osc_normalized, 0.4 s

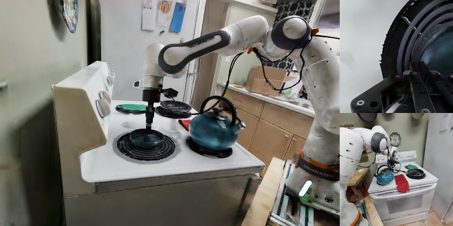R 555 370 22, -22 20 -96, -70 65 29, 8. Camera 104 813 320, 59 -74 -32, -75 -65 13

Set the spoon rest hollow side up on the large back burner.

[0.000, -0.002, 0.000, 0.000, 0.000, 0.000, 0.99]
